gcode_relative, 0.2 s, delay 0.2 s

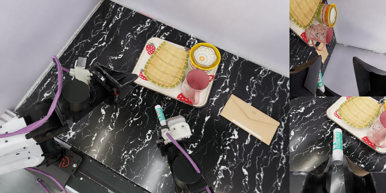R 258 -8 199, 68 64 -35, 70 -72 4, 19. L 318 143 247, 92 -20 -34, 32 -11 94, 60. Camera 148 1 766, 28 15 -95, 47 -88 0

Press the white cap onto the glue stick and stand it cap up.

T1 G91 G1 X-6.5 Y0.0 Z-8.5 A-6.0 B5.0 C0.6 S0.2
T2 G91 G1 X-0.3 Y-1.5 Z-0.8 A0.0 B0.1 C-0.2 S60.0
